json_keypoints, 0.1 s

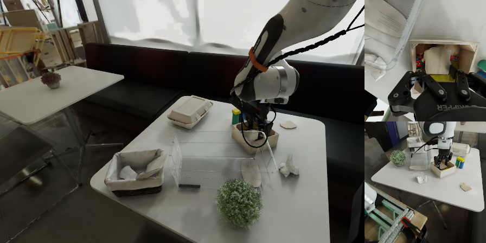R 484 -211 42, 0 0 -100, 86 -51 0, 63. Camera 272 471 573, 55 -62 -56, -77 -63 -7
{"arm": {"points": [484.4, -210.6, 162.0, 448.5, -189.8, 41.9, 520.1, -232.1, 42.0]}}

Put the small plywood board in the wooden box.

{"arm": {"points": [484.8, -210.5, 162.2, 442.4, -186.1, 42.1, 526.9, -236.0, 42.2]}}
